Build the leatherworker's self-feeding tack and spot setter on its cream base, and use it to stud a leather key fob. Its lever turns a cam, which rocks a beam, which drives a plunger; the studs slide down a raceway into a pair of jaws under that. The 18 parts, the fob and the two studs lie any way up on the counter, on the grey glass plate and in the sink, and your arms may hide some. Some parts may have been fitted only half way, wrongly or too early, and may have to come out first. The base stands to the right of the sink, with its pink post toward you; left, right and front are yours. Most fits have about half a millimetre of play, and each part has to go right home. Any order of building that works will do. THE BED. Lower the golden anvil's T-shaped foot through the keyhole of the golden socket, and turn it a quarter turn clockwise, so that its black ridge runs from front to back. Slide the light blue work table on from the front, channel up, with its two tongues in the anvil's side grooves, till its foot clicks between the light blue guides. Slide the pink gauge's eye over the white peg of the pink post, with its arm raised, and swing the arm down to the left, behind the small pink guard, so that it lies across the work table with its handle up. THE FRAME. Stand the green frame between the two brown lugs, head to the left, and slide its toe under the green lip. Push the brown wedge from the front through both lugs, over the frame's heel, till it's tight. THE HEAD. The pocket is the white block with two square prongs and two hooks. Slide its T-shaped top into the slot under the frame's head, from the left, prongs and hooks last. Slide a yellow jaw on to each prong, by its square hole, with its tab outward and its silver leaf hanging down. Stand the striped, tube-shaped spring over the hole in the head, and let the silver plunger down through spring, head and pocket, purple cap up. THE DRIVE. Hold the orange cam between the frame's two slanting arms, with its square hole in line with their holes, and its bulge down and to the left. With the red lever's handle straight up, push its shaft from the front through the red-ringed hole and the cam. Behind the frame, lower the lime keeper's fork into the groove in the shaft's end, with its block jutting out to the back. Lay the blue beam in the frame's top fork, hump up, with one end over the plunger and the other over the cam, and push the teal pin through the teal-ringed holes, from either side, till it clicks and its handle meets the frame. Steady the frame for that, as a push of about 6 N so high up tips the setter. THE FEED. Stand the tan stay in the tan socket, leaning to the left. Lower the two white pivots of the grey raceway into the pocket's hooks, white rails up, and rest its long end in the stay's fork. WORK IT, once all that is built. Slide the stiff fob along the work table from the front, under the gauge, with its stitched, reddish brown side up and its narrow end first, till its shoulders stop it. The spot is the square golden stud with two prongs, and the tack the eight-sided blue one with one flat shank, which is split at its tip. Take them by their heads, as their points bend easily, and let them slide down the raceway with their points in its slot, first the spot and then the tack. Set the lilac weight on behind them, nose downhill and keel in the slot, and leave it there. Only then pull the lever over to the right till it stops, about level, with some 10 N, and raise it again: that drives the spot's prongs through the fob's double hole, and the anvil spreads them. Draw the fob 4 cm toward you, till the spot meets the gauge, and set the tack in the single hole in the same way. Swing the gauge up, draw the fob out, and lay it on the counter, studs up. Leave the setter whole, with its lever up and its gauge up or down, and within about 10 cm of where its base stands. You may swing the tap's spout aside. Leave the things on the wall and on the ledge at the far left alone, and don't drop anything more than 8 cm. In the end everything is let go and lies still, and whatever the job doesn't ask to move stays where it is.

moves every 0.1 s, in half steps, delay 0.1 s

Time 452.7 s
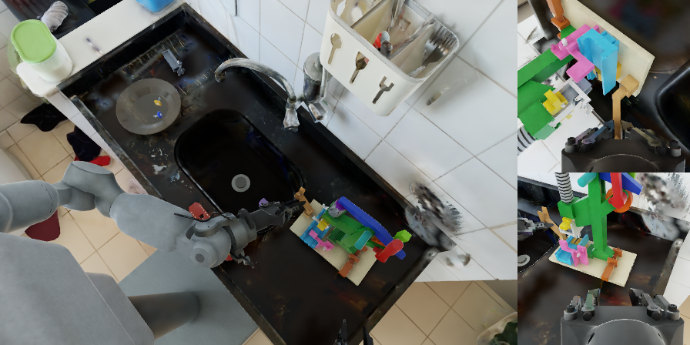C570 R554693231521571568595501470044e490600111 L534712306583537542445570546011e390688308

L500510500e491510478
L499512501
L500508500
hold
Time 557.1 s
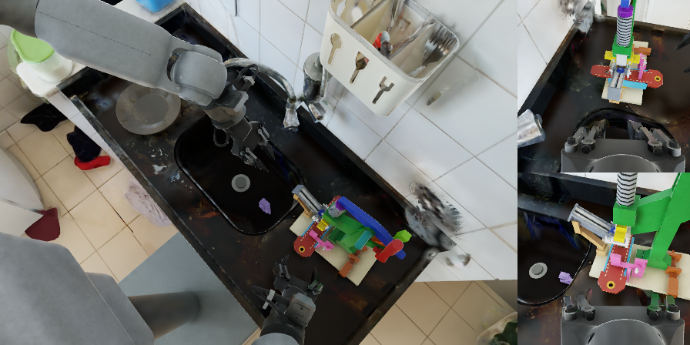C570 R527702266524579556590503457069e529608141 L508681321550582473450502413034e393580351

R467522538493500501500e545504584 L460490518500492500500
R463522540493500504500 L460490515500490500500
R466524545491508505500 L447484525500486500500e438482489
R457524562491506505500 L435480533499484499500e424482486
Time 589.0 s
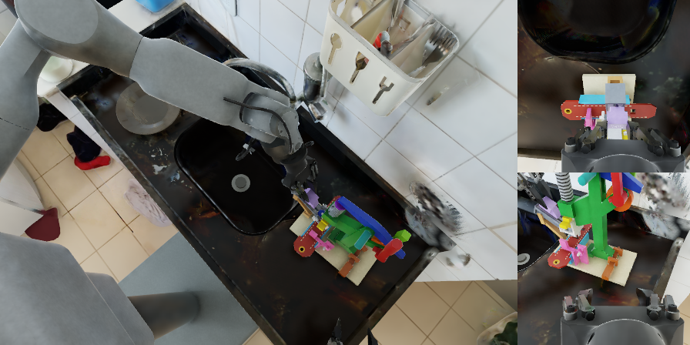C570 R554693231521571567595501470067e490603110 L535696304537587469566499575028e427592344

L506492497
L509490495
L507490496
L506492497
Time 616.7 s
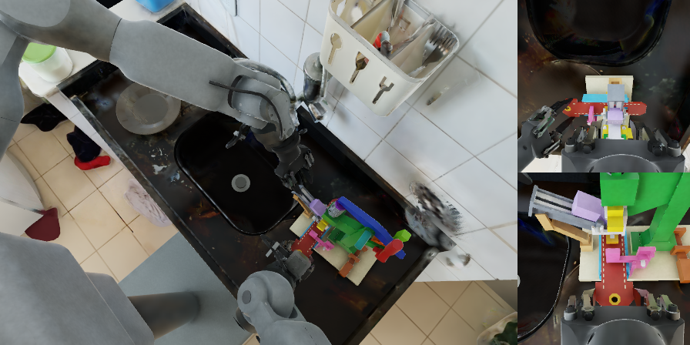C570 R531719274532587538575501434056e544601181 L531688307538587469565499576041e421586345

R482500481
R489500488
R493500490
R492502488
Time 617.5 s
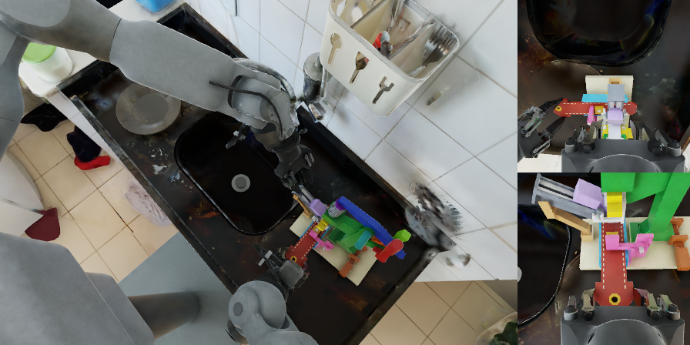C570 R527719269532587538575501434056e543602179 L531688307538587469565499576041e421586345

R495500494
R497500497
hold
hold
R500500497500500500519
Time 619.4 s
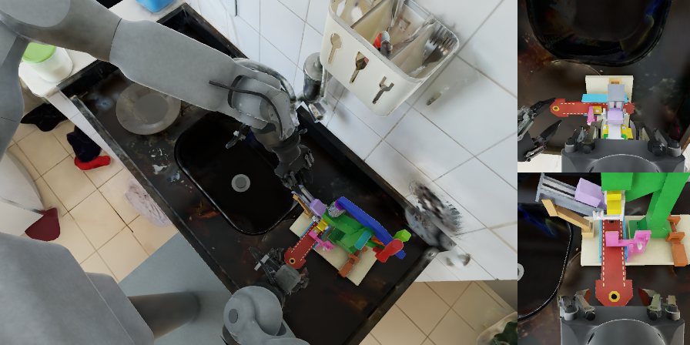C570 R525716267532587538576501434073e542601175 L531688307538587469565499576041e421586345

R515426489512496492500
R554414502522490482500
R578414507526492478500
R580418507525494480500
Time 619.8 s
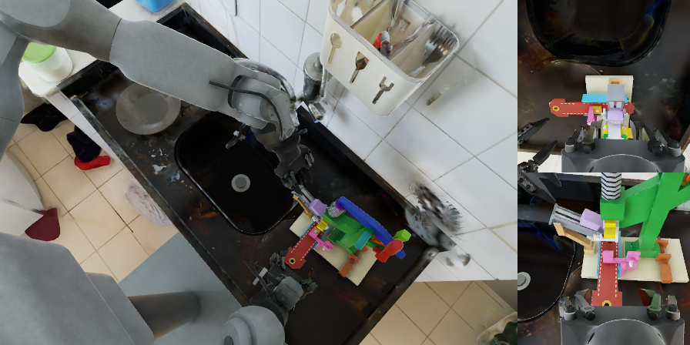C570 R529702266536580548580500440073e537599159 L531688307538587469565499576041e421586345

R578418504525492480500
R576414500528492480500
R567412487528494480500
R560410477528494480500
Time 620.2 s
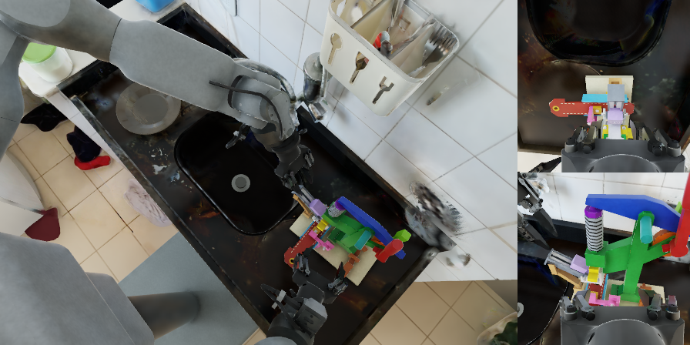C570 R543685268542564564585497448073e523608135 L531688307538587469565499576041e421586345

R549410468530494480500
R547408462530494480500
R548414461529494481500e372564439
R555414462528494480500e401538461
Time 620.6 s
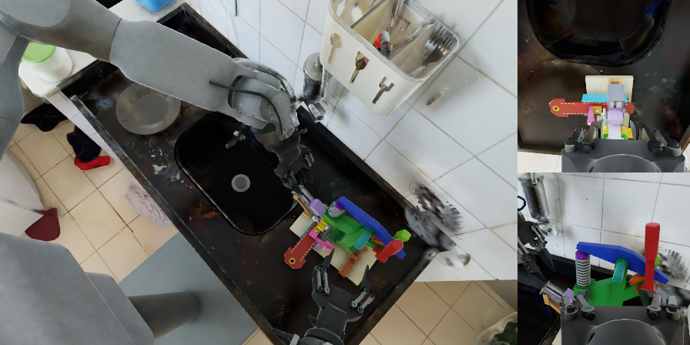C570 R551667264543543579589493455073e499626116 L531688307538587469565499576041e421586345

R561420465526494478500
R565418473526492478500
R545454480513496488500
R525486488
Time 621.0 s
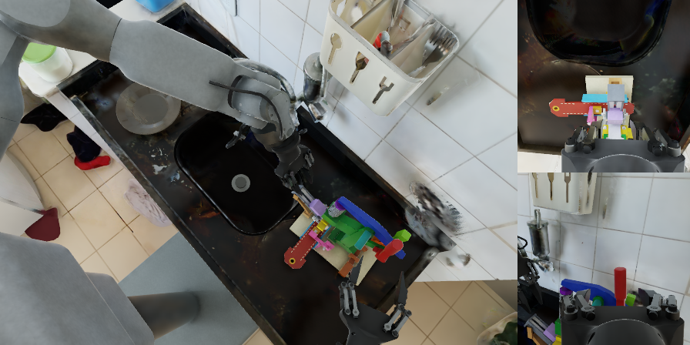C570 R560651260542522588591488459073e486632111 L531688307538587469565499576041e421586345

hold
hold
hold
R500498500500500500460
R500498500500500500460
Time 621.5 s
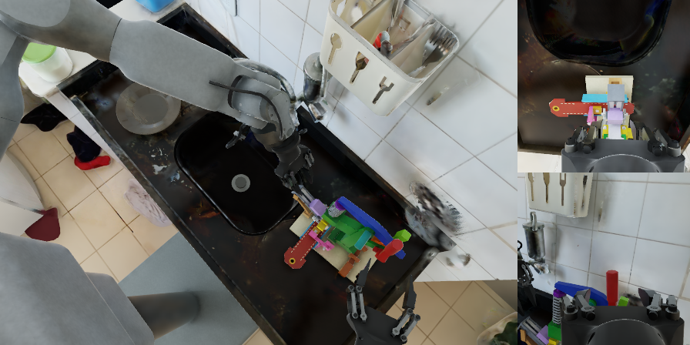C570 R562650259543521588590487459068e485632111 L531688307538587469565499576041e421586345

R500500500500500500471
R500500500500500500490
hold
hold
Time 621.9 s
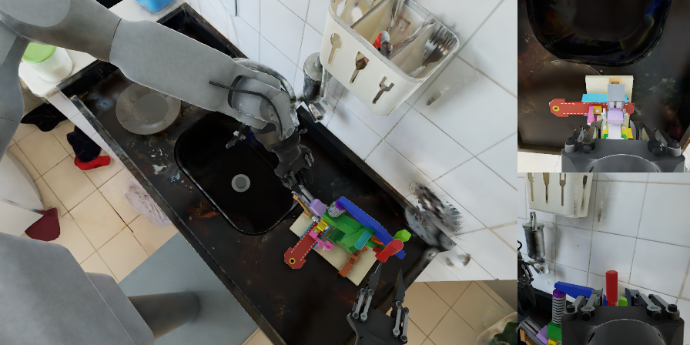C570 R562650259543521588590487459034e486632111 L531688307538587469565499576041e421586345

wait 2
R508504517
R516508532
R516510537
R511508533
R509506527
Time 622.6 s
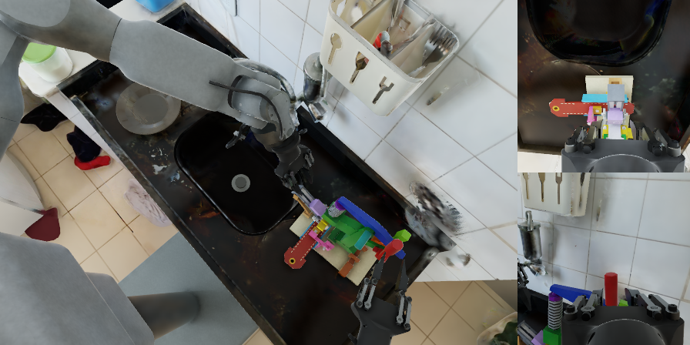C570 R565651264543521588590488459034e493630114 L531688307538587469565499576041e421586345

R506506521
R506506516
R505504514
R504502510
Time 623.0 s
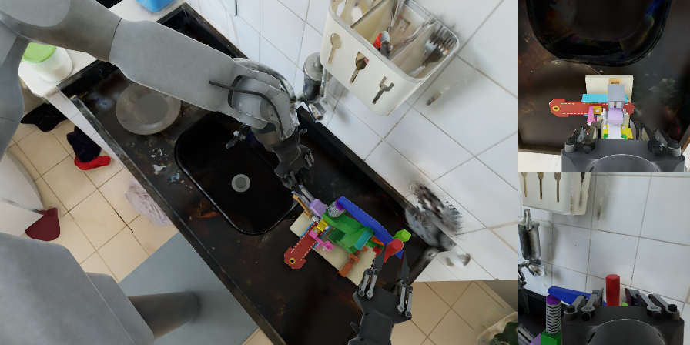C570 R566652268543521588590487459034e499627116 L531688307538587469565499576041e421586345

R504502510
R505504509
R507504510
R504502507
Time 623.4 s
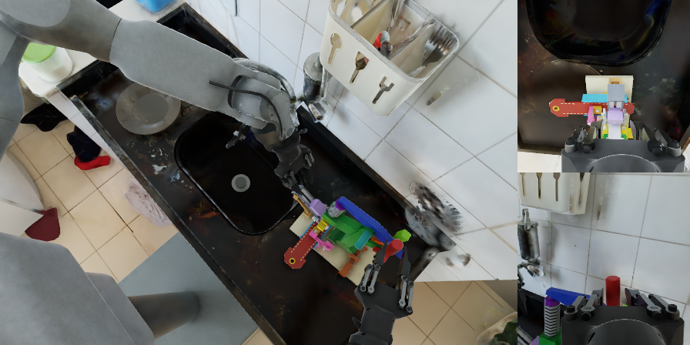C570 R567652270543521588590487459034e502625117 L531688307538587469565499576041e421586345

R501500504
hold
hold
hold
R501502501500500500488
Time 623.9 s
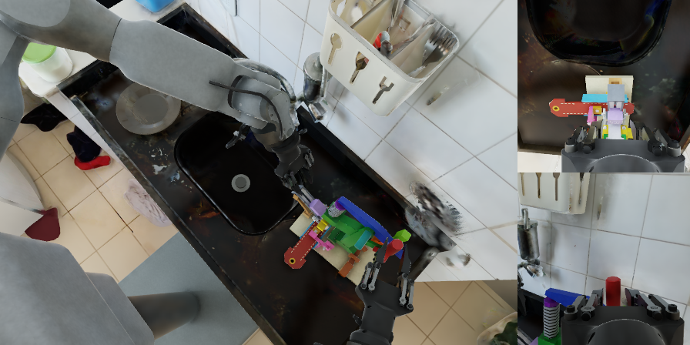C570 R567652270543521588590487459034e503624118 L531688307538587469565499576041e421586345

R500502500500500500488
R501500499500500500491
hold
hold
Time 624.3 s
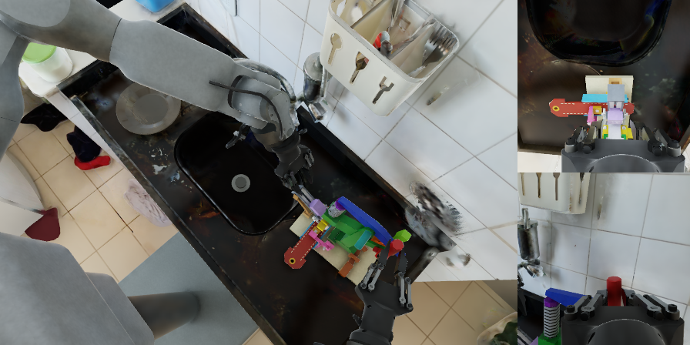C570 R567652270543521588590487459023e503624118 L531688307538587469565499576041e421586345

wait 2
R510500490507504513500
R520498484512506527500
R528498477513508532500
R532496476513508532500
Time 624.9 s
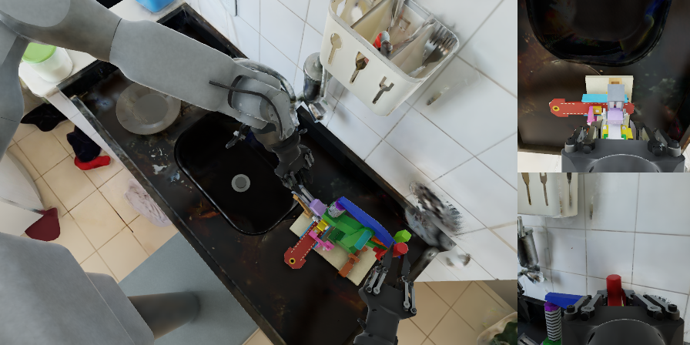C570 R569653268542522588590501457022e502626117 L531688307538587469565499576041e421586345

R529500476514508533500
R532502476514510530500
R531504477513510532500
R528508477513508532500
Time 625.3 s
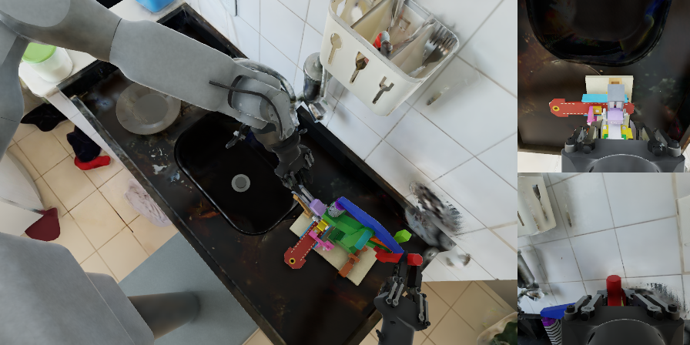C570 R574654264541524588584527453022e499629116 L531688307538587469565499576041e421586345

R528508477513508532500
R529512476513510532500
R528514480513510532500
R529516478513510532500
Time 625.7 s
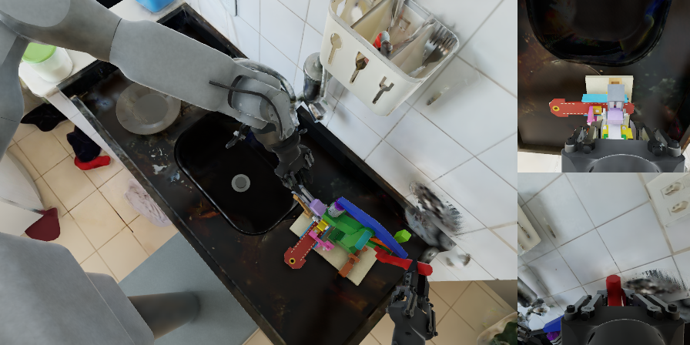C570 R578656261540525588573550453022e498631116 L531688307538587469565499576041e421586345

R529522476511512533500
R529524476511512533500
R525524480511510533500
R523526481511510533500
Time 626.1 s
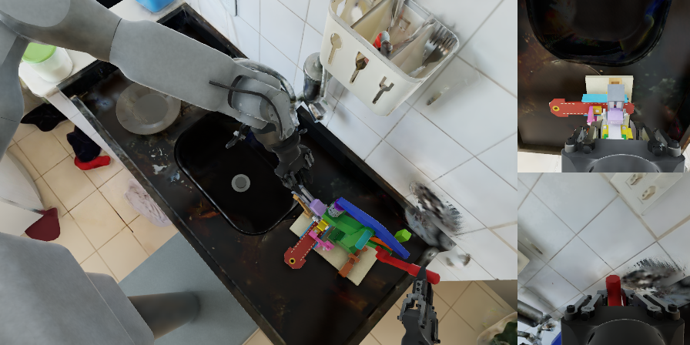C570 R582659257539526588556570455022e498632116 L531688307538587469565499576041e421586345

R523530481511512533500
R522532482510512532500
R518534484510510532500
R516534485510510534500
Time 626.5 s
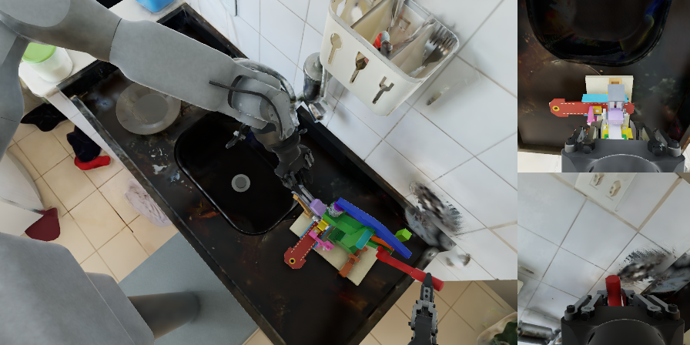C570 R585663255539527588535585459022e498633117 L531688307538587469565499576041e421586345

R515536486510510534500
R513538488509510533500
R512542489509510533500
R510542490509510533500
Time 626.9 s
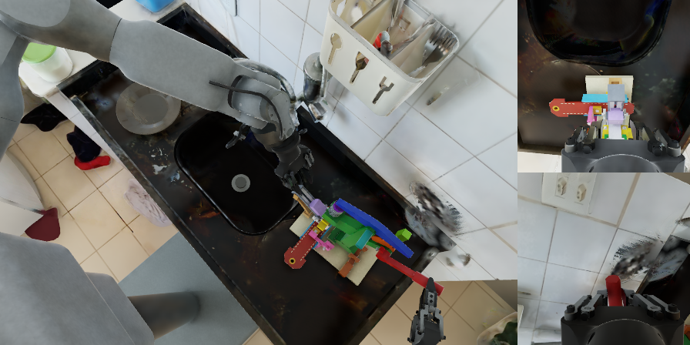C570 R588668253538528588510594466022e499633117 L531688307538587469565499576041e421586345

R507542490507510531500
R505546490505510528500
R503546492505510528500
R502546493505508528500e495530507
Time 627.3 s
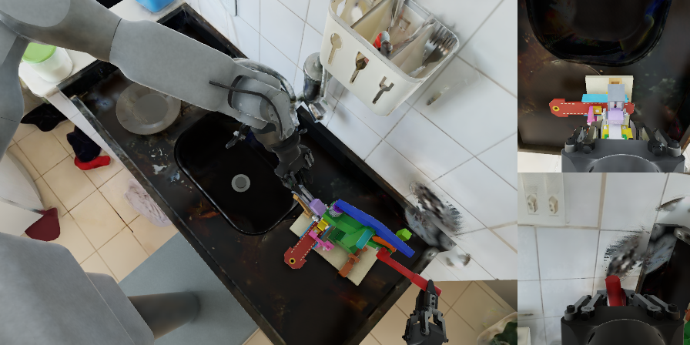C570 R589673252538528588489596474023e500633118 L531688307538587469565499576041e421586345

R499538493501504518500e488542508
R499530496502504514500
R497530497504506516500
R496534496501506516500e481548509
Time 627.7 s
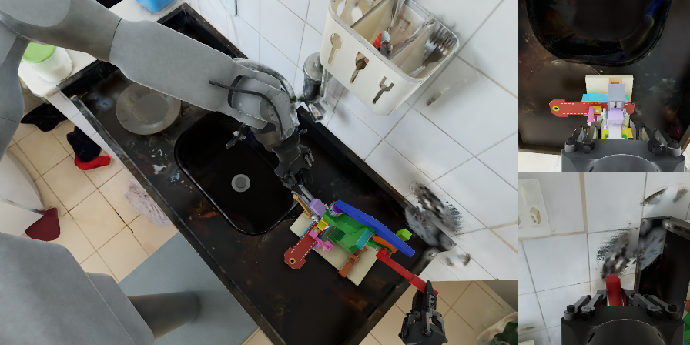C570 R589676252537529588476595479023e499639119 L531688307538587469565499576041e421586345

R495534494499504514500e475562512
R494532497502504514500
R494534497502504514500
R493540495501504516500e478552518
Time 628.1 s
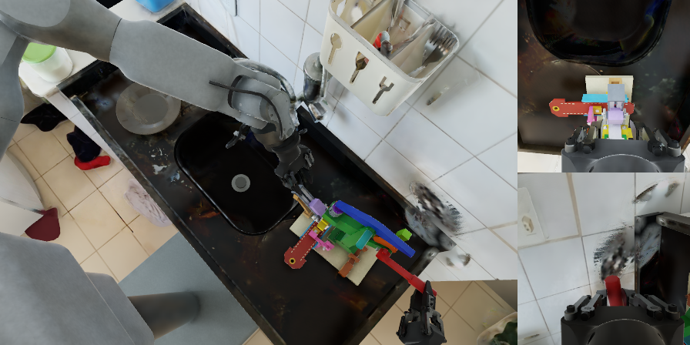C570 R589678252537529588468593483024e496646121 L531688307538587469565499576041e421586345

R493540495499504514500e472564523
R493536495498502510500
R492534494495500507500
R492534494494500505500
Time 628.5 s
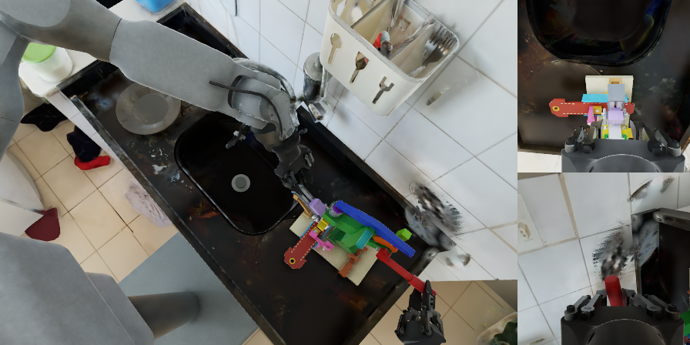C570 R589678253538528588464592486024e493654124 L531688307538587469565499576041e421586345

R492534494493500504500
R492534494493500504500
R492534494494500505500
R492534494494500505500
R492534494494500505500
R492534494494500505500
R492534494494500505500
R492534494494500505500
R492534494493500504500
R492534494493500504500
R493520493488494490500
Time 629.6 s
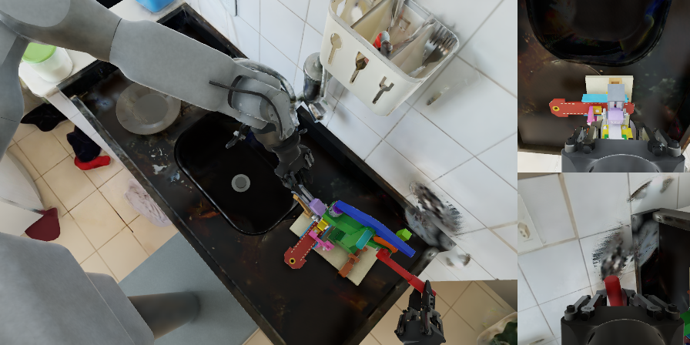C570 R589678253538528588464592486024e493654124 L531688307538587469565499576041e421586345

R495504491481490477500
R496490493481488471500e496506501
R497478497483488467500e494508503
R499468501487490466500
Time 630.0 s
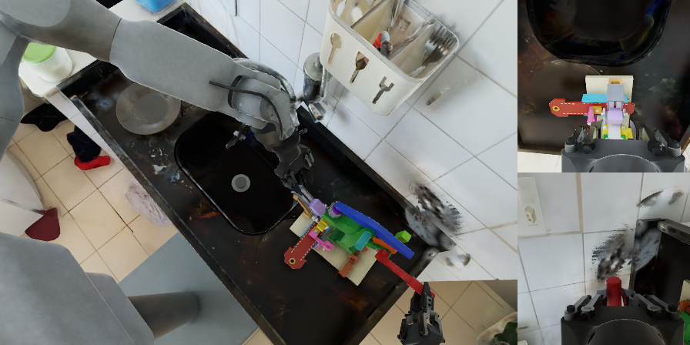C570 R589678251537532587481595474023e493653123 L531688307538587469565499576041e421586345

R494460505490490466500
R491464508489490464500
R491464508489488464500e509464483
R488466511487488466500e512456481
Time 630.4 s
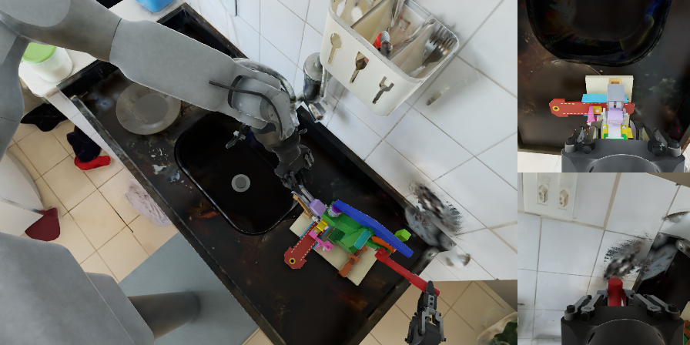C570 R589671252539529588508594466022e492652123 L531688307538587469565499576041e421586345

R487472509484488465500
R483472513486488464500
R483470513486490464500
R481472515487490466500e509464486
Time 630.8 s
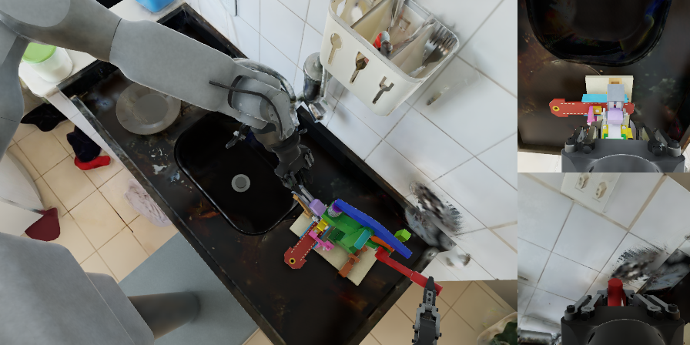C570 R587665254539528588534584458022e494647120 L531688307538587469565499576041e421586345

R481472515487490466500e510458485
R477482516483488464500
R477480519484488465500
R477478519487490466500
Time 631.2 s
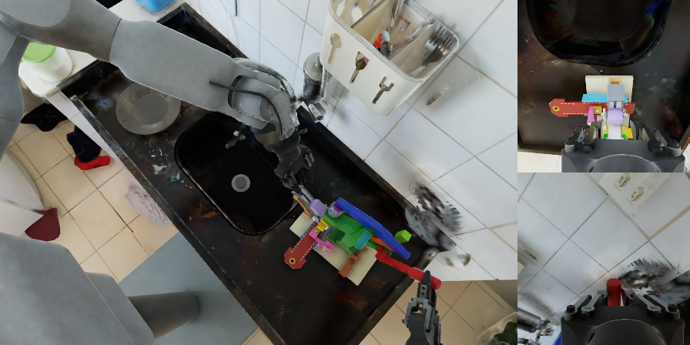C570 R584660256540526588556568454022e495642118 L531688307538587469565499576041e421586345

R475478520487490466500
R472482523486490464500
R472484523486490464500
R471486524486490467500
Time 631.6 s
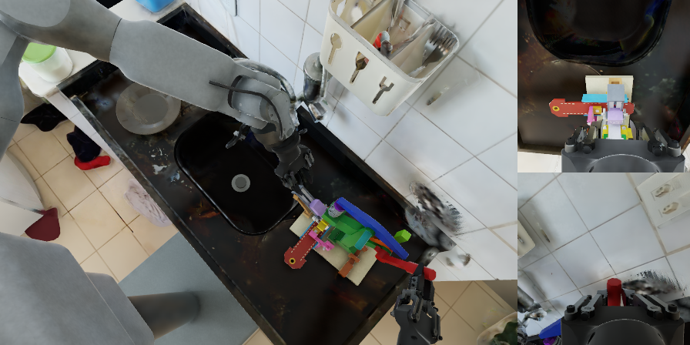C570 R580655260541524588574546452022e495640118 L531688307538587469565499576041e421586345

R471488524486492467500
R469490526486492464500
R466494526486490464500
R468500524486490470500
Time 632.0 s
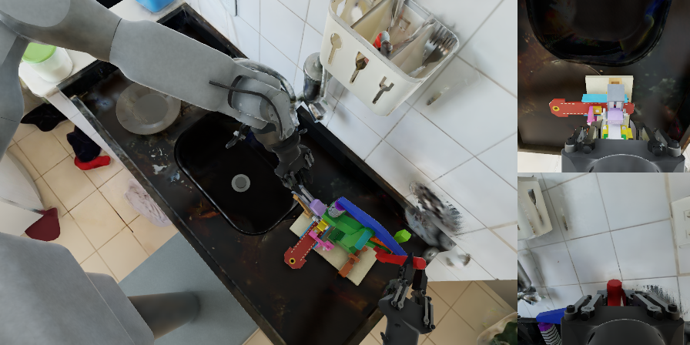C570 R575652264543522588586521453022e497637117 L531688307538587469565499576041e421586345

R474502522487492474500
R478502518491494478500
R484504512495496488500
R487504509495498491500
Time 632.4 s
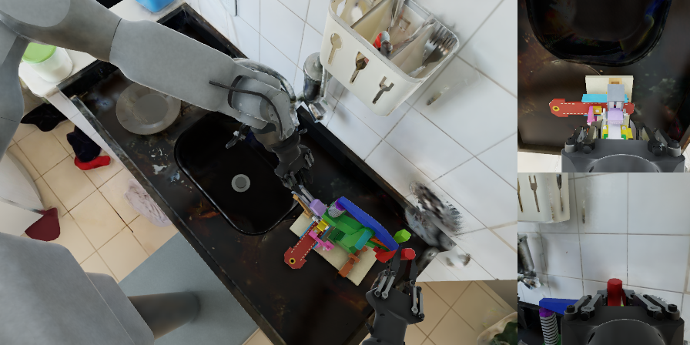C570 R571652267543521588590502456022e499634118 L531688307538587469565499576041e421586345

R488502508495498488500
R485502511495496488500
R485506511495496488500
R485504511495496488500
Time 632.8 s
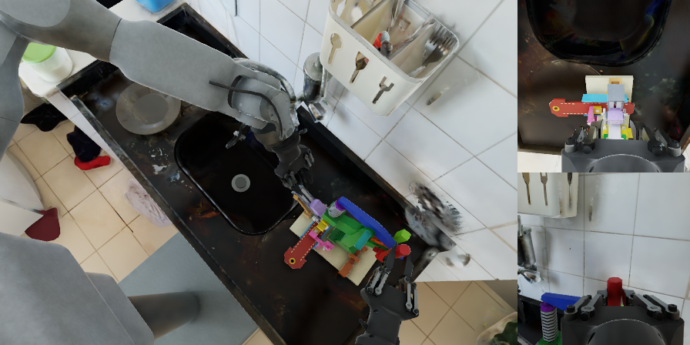C570 R569652269543521588590493457022e500632118 L531688307538587469565499576041e421586345

R485504511495496491500
R493502507497498494500
R496502504
R496502501
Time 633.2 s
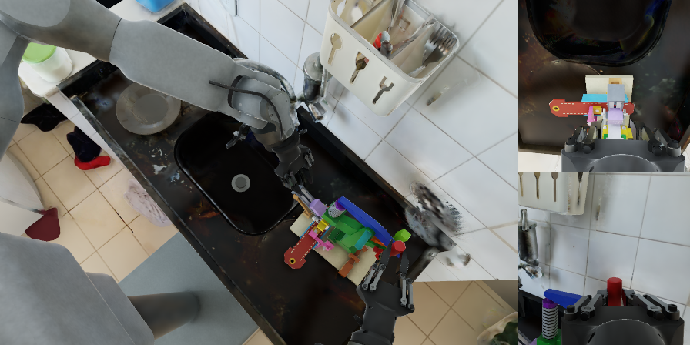C570 R568652270543521588590487459022e501631118 L531688307538587469565499576041e421586345

R496502501
hold
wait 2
R493498490500500500511
R489494480500500500511
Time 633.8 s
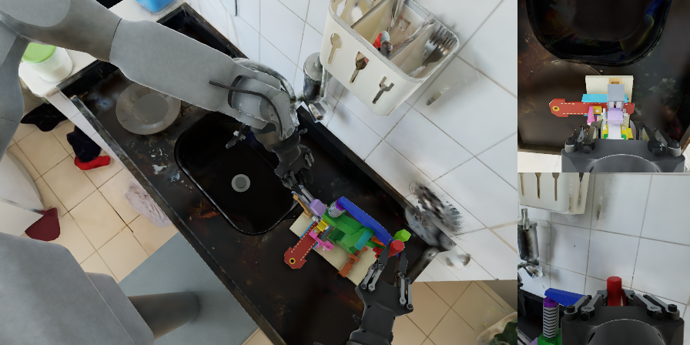C570 R567653270543521588590487459023e499632117 L531688307538587469565499576041e421586345

R482488457501500501509
R474486440
R477486437
R502510452489512500500
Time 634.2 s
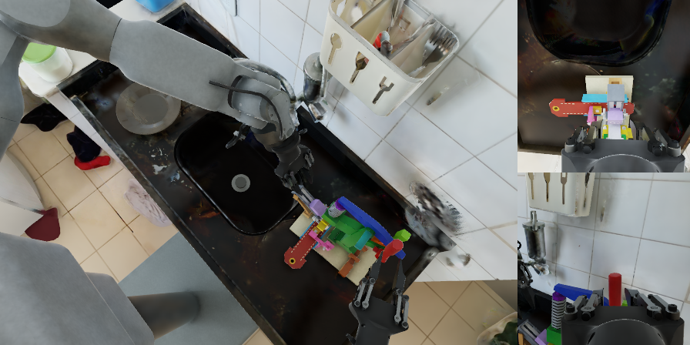C570 R563650262542521589591487460033e489637114 L531688307538587469565499576041e421586345

R524532467475520499500
R518546478470518500500
R505552485470516503500
R495564494474514508500
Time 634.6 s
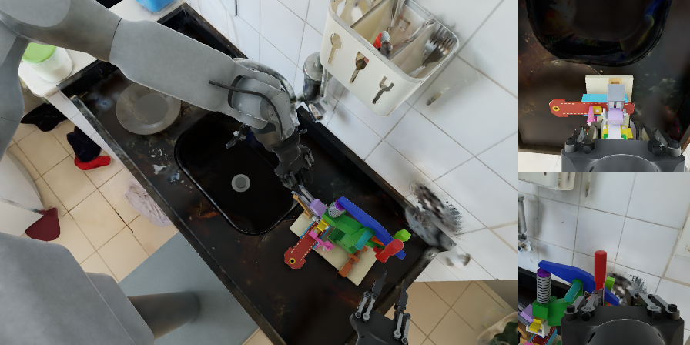C570 R566658254553536577585480451033e487636113 L531688307538587469565499576041e421586345

R484568509480508511500e565448514
R483562513484506509500e564444517
R471562519485504511500
R458562525490502512500
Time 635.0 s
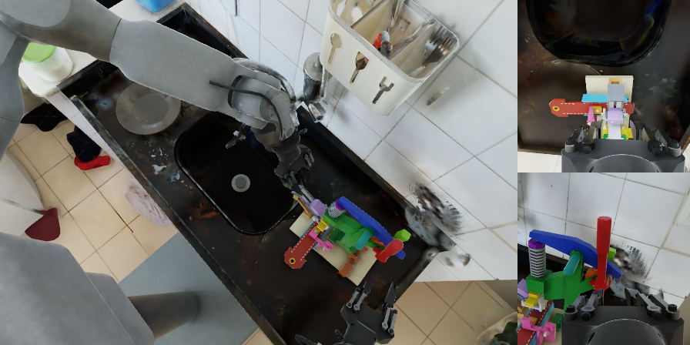C570 R565671254556549567582479446033e498628116 L531688307538587469565499576041e421586345

R456554529492502512500
R452554525491504514500e579436547
R448552524491502514500e584426558
R445554523492500512500
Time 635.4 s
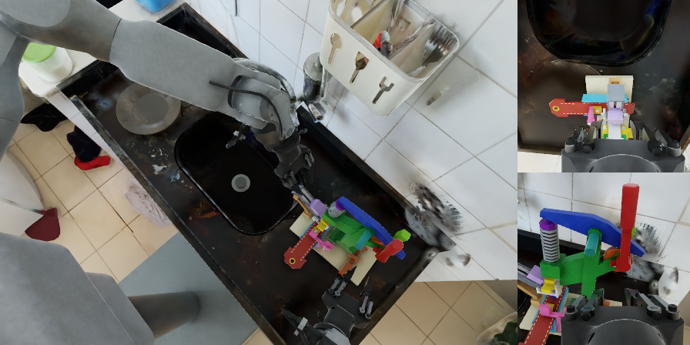C570 R557681258554557562581485443033e512618123 L531688307538587469565499576041e421586345

R441558519491502514500
R439560516491504517500
R440554518492504515500e571438595
R443552523492504515500e571442612
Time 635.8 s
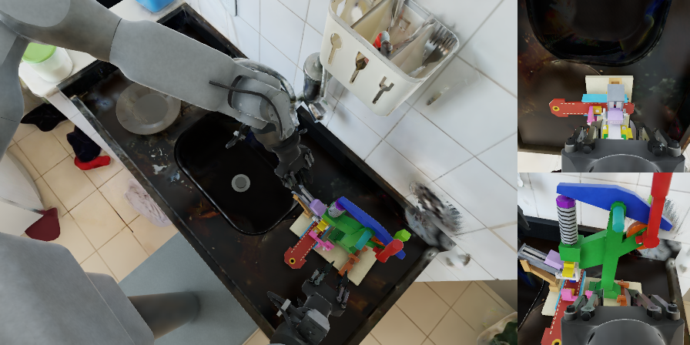C570 R547692261551565557579491439033e526606138 L531688307538587469565499576041e421586345

R444548530491502514500
R449542533492502512500
R467526523494500508500
R475520523497500506500
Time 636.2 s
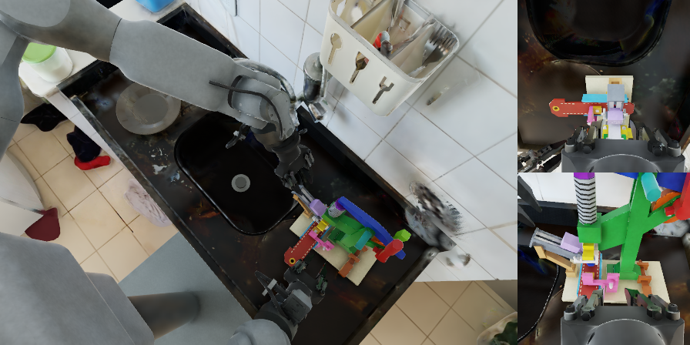C570 R538701266546572552577497436033e537599157 L531688307538587469565499576041e421586345

R479516525498502504500
R478516526497500506500
R482514522497500506500
R489510518
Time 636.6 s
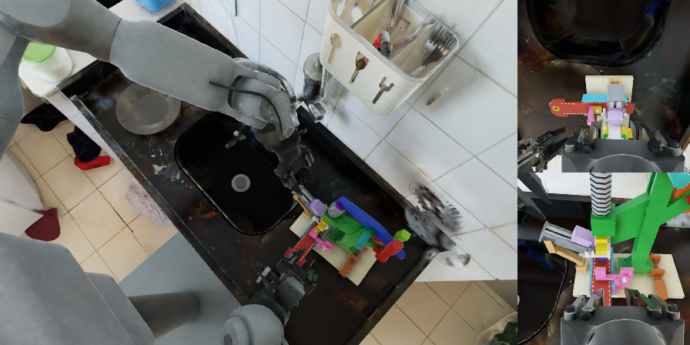C570 R534704270544575550576498435033e540598167 L531688307538587469565499576041e421586345

R491508514500502503500
R491506511
R494504511
R493506510499500501500
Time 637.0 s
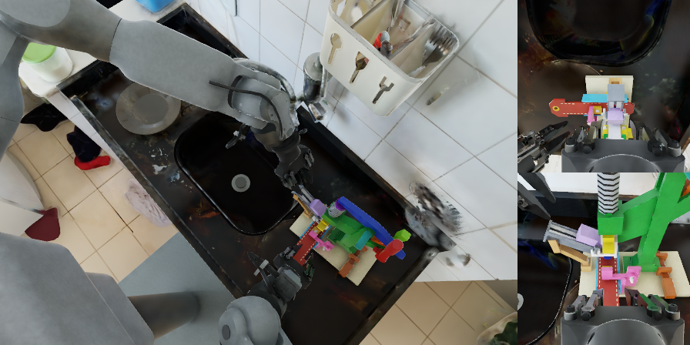C570 R532705272543576549576500435033e542599172 L531688307538587469565499576041e421586345

R493506510
R495504510500502503500
R497504506
R501500504
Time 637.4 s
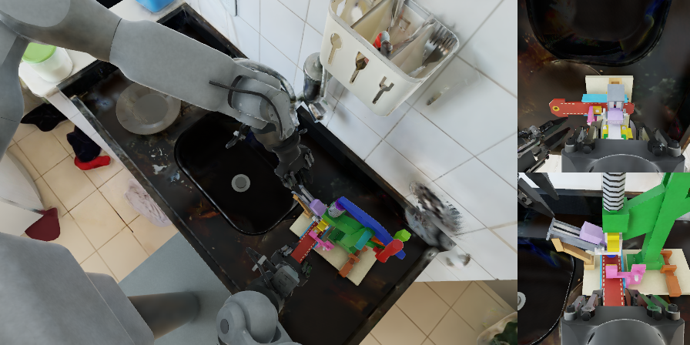C570 R531706274542577548575500434033e542599175 L531688307538587469565499576041e421586345

hold
hold
R513504520499498499500
R526506534
R527504532500498497500
